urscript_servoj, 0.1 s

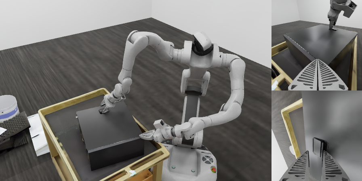R joints 90 -27 145 -123 4 -5 30, 188 -661 212, -25 -56 -79, 69 47 -55, 45. L joints 10 8 61 -80 -15 25 -51, 394 -322 197, -17 -85 -50, -98 19 0, 0. Base. Head -53 44. Camera 1518 -111 1347, -81 -18 -56, -22 98 0
servoj([1.5646, -0.4705, 2.5348, -2.1462, 0.0625, -0.0862, 0.5314]) # right
rq_move(159) # right
servoj([0.1822, 0.1480, 1.0589, -1.3986, -0.2606, 0.4313, -0.8958]) # left
rq_move(255) # left
set_base([0.000, 0.000, 0.0000])
set_head([-0.9207, 0.7740])

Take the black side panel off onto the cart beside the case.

servoj([1.5248, -0.4582, 2.5683, -2.1299, 0.0882, -0.0798, 0.5873]) # right
rq_move(160) # right
servoj([0.1829, 0.1474, 1.0607, -1.3953, -0.2585, 0.4330, -0.8932]) # left
set_base([0.000, 0.000, -0.0004])
